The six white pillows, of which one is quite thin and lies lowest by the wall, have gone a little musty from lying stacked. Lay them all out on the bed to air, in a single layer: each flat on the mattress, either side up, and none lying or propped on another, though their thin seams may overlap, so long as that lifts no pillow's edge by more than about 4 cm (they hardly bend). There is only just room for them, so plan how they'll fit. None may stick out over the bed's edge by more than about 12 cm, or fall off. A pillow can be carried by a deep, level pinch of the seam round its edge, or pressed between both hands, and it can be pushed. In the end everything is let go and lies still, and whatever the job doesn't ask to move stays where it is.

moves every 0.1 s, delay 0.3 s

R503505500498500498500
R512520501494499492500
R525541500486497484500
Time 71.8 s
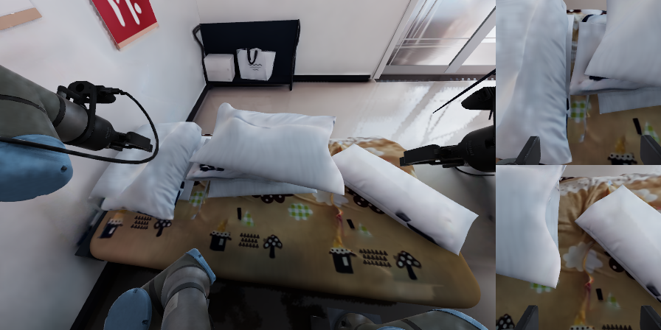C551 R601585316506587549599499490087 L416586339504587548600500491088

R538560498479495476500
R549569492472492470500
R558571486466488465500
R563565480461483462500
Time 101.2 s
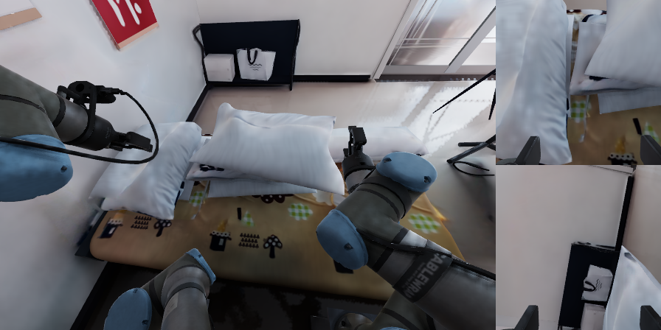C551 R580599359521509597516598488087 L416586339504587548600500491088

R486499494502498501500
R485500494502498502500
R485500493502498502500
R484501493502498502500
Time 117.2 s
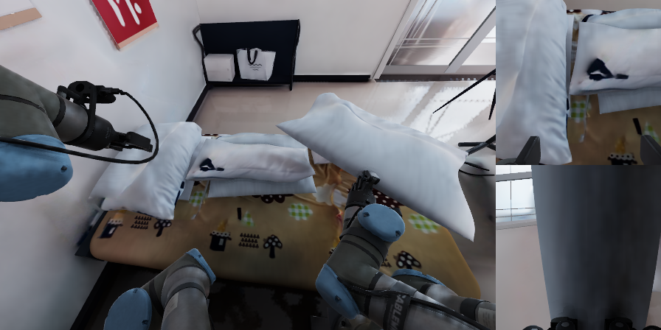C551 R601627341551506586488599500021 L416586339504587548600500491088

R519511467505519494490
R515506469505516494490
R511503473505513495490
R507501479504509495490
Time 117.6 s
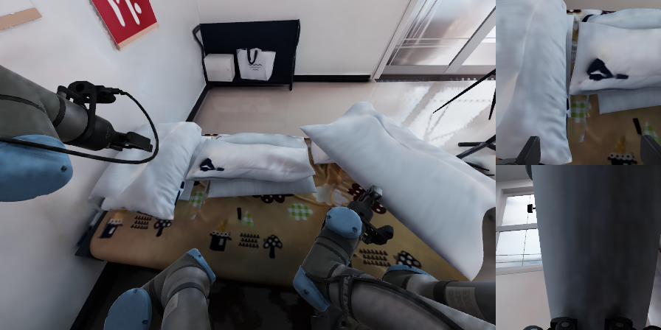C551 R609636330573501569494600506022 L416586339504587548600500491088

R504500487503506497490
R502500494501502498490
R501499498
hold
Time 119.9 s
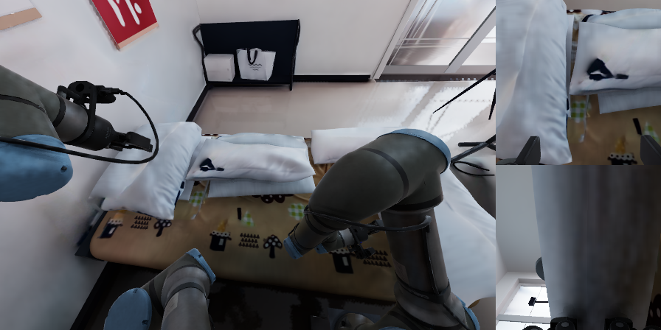C551 R641683314598492520508600502022 L416586339504587548600500491088

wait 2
R501506499
R501512498
R501517498
R500517498
R500516498
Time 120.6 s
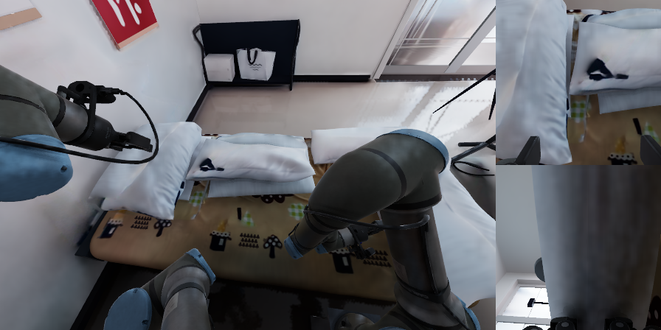C551 R641685313598492519508600501022 L416586339504587548600500491088

R499516497500501499490
R499516498
R499511499
R503510501
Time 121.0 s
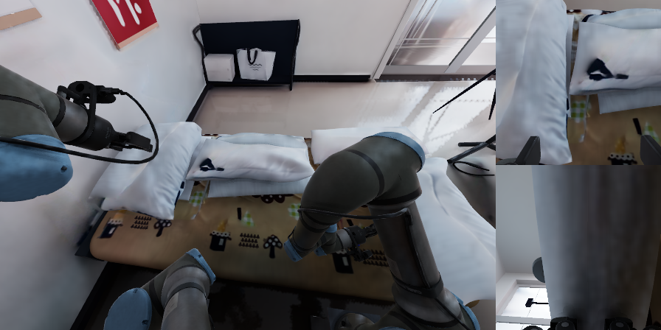C551 R642690313598492519508600501022 L416586339504587548600500491088

R505511502
R506513502
R503508501500500500540
R501503501500500501540
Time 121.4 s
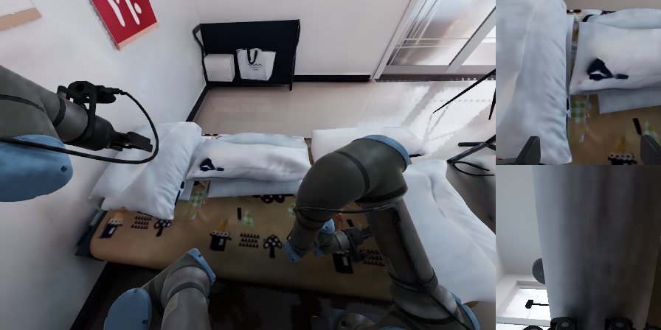C551 R642694313598491518509600501022 L416586339504587548600500491088

R500500500500500501540
R500500500500500500540
R500500500501500500540
R500500500501500500529
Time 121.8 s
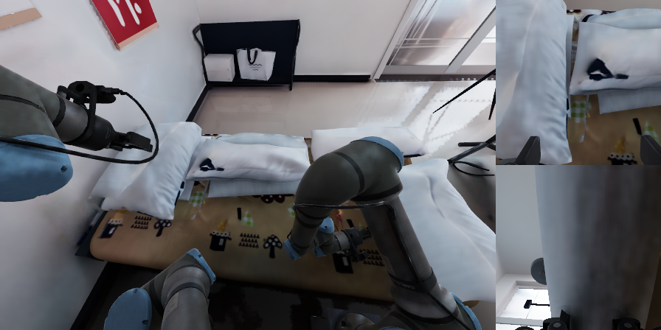C551 R643697313598492518508600501038 L416586339504587548600500491088

R500500499500500500515
hold
hold
hold
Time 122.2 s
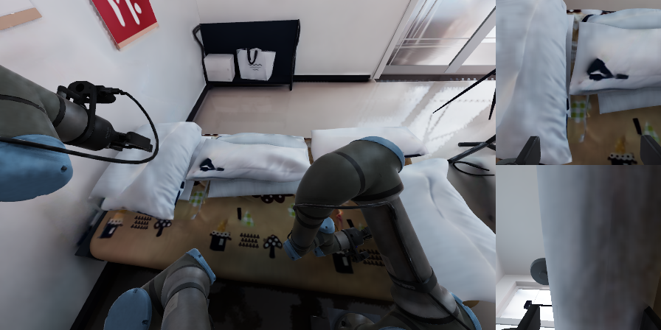C551 R643697313598492518508600502087 L416586339504587548600500491088

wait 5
R494500499
R489500498
R484500497
R484500497
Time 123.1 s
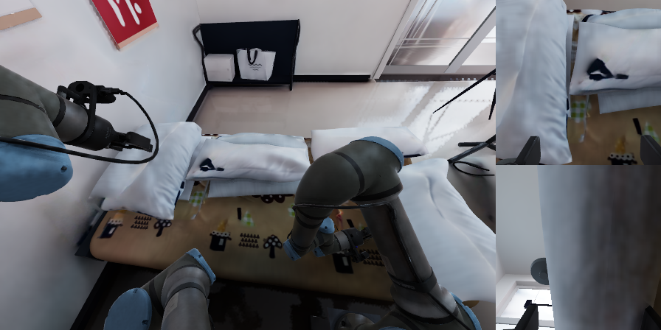C551 R643697313598491518509600502087 L416586339504587548600500491088

R484500497
R486499497
R487499497
R489499498
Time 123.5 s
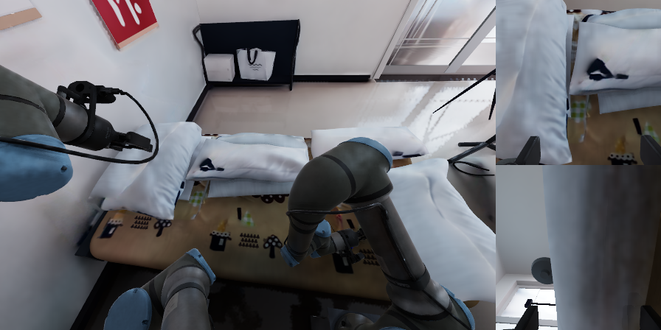C551 R637698312598491518509600501087 L416586339504587548600500491088

R491495498
R492490498
R491486498
R491485499
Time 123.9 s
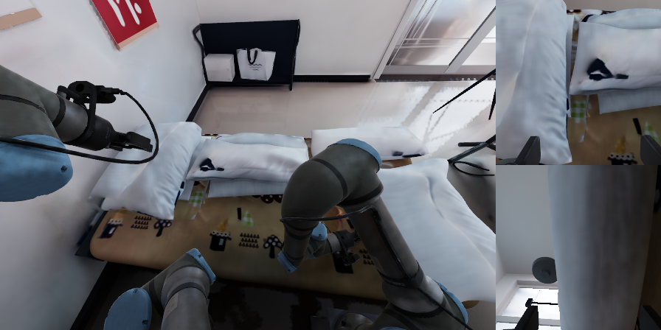C551 R633697311598491518509600501087 L416586339504587548600500491088

R491485499
R492485498
R494490498
R498495499
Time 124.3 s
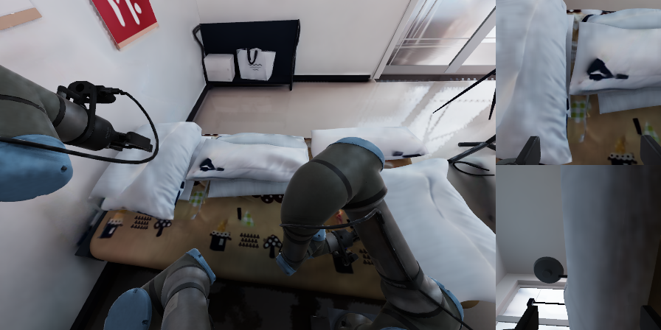C551 R629692310598491518509600502087 L416586339504587548600500491088

hold
hold
hold
L499501501499498497500
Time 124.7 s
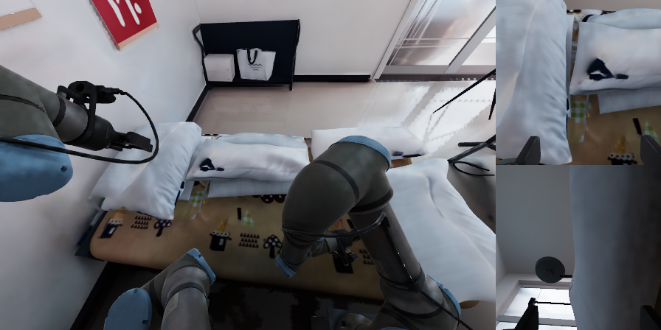C551 R628690310598491518509600502087 L416586339504587548600500491088

L495505506498493490500
L489508512496485479500
L481510518494476467500
L471507523493468457500
L459501527493461450500
L444493529494456445500
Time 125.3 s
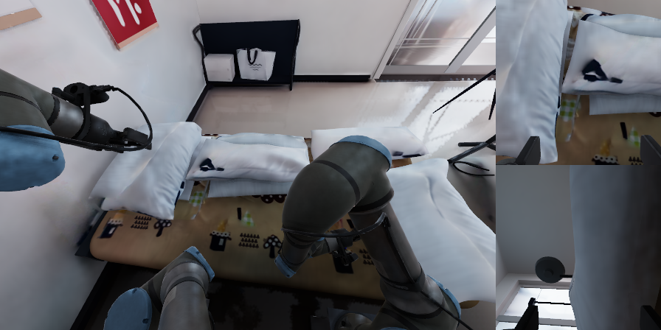C551 R628690310598491518509600502087 L413589342517587546597478507088

L428485528494452441500
L410480524496450439500
L395477517497450439500
L385477506500453443500
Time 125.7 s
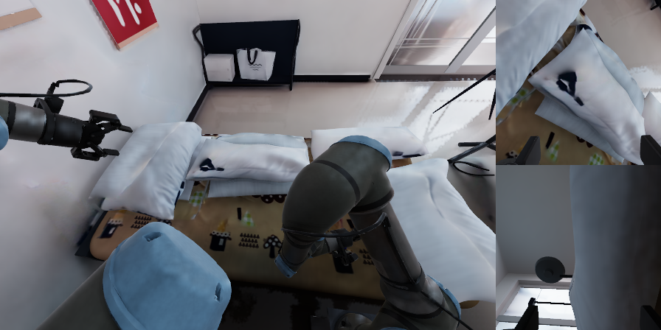C551 R628690310598491518509600502087 L398588351542573553556433548088

L384480495501458448500
L393486486503464456500
L414492484503472466500
L445496487503482479500
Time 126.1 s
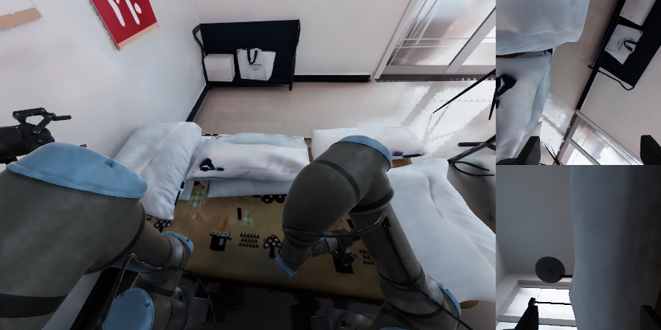C551 R628690310598491518509600502087 L360580357545540580463427557088

L476498493501493491500
L494499498
hold
hold
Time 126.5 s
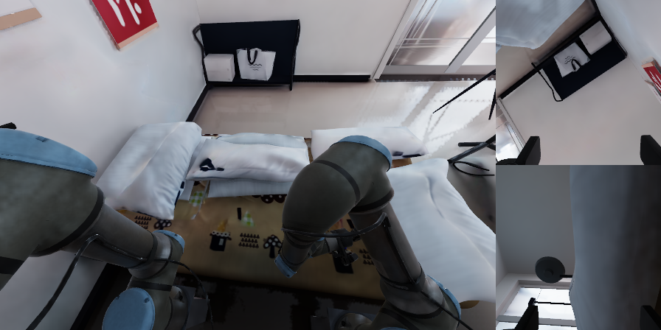C551 R628690310598491518509600502087 L331577352528522593422449536088

hold
R489502510500495502500
R459505533498483505500
R419506558497468509500
R387503566496458510500
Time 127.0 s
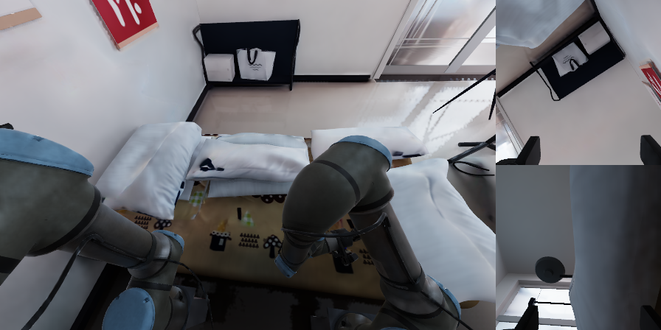C551 R627690311598492519508600501087 L331577352529522593422449536088

R382498554497458508500
R409496532498469504500
R455498513499485502500
R488500503500496501500
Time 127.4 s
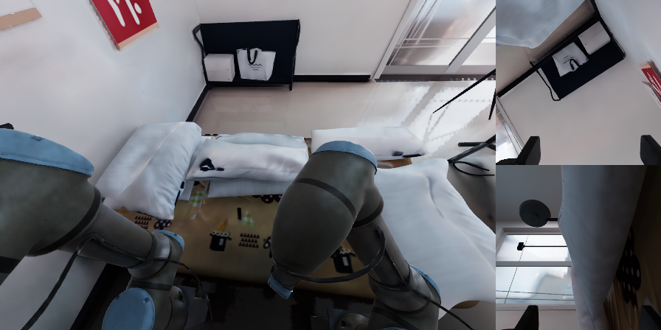C551 R599691329583502555498600499087 L331577352529522593422449536088

hold
hold
hold
hold
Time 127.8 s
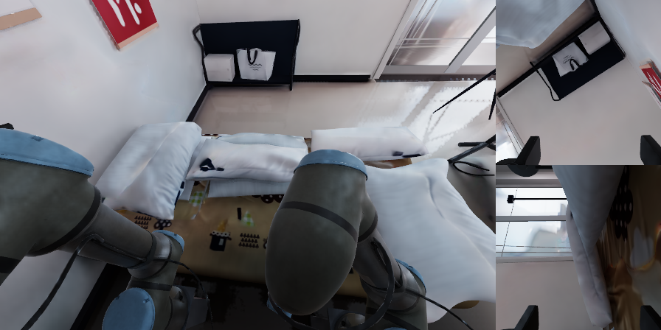C551 R582690335571505571495600497087 L331577352529522593422449536088

R490502505500497500500
R464507519500489499500
R427513534501479499500
R393519543502469499500
R371522540503464499500
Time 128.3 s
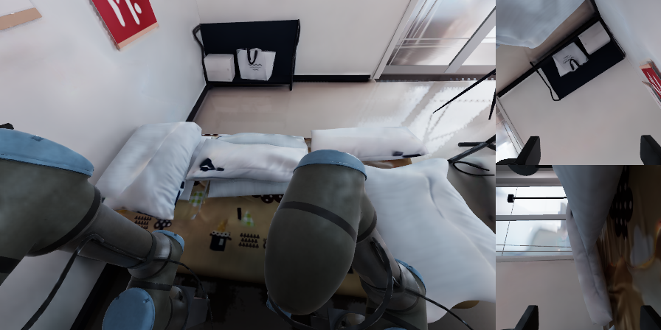C551 R580691336569505572495600497087 L331577352529522593422449536088

R363523530503462498500
R369521517503465497500
R391518505503471498500
R429512499502482499500
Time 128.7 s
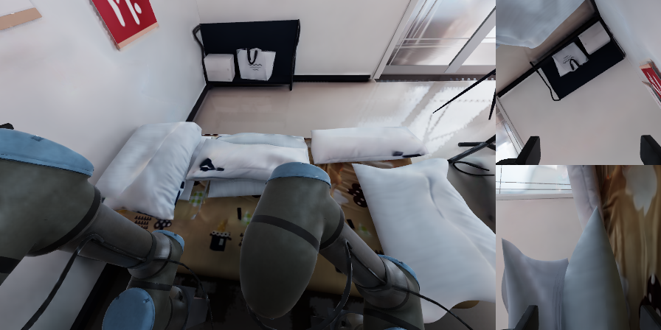C551 R541697351537502593498600499087 L331577352529522593422449536088

R468505498501492500500
R492501499
hold
hold
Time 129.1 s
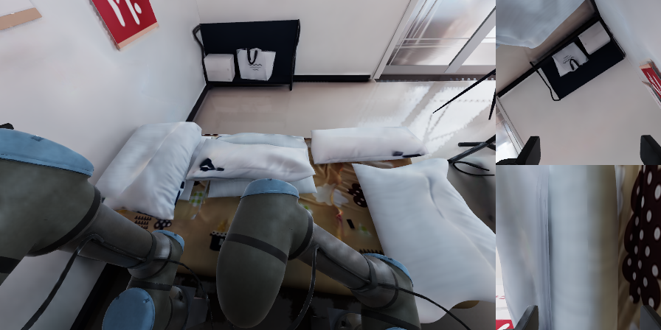C551 R506703354505498600500600502087 L331577352529522593422449536088

hold
R500500506
R501500512
R501500517
R500499516
R500499517
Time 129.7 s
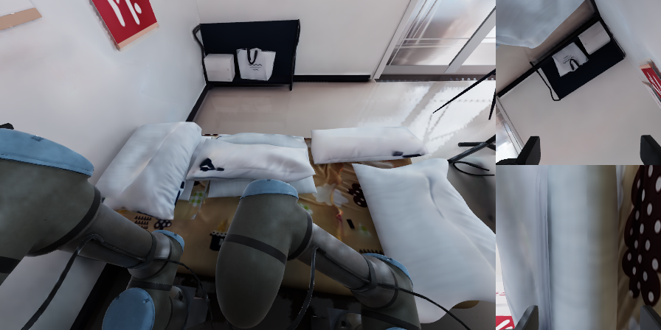C551 R505703355504498600500600502087 L331577352529522593422449536088

R500499517
R501498517
R500499514
R501499515
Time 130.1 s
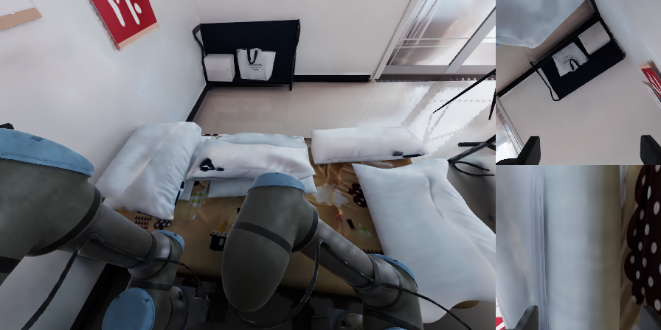C551 R505703361504498600500600501087 L331577352529522593422449536088

R500499516
R501499517
R500499517
R501499517
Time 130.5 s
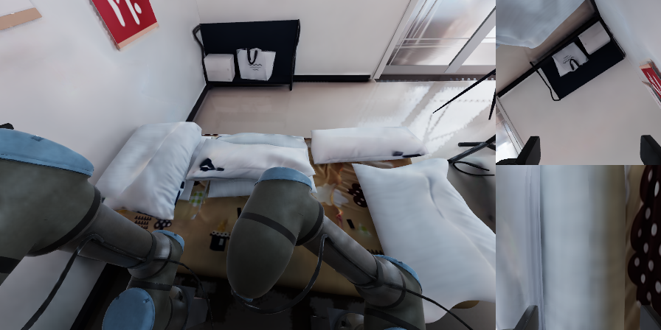C551 R505703366504498600500600502087 L331577352529522593422449536088

R501500517
R501500516
R500500515
R501499509500500500460
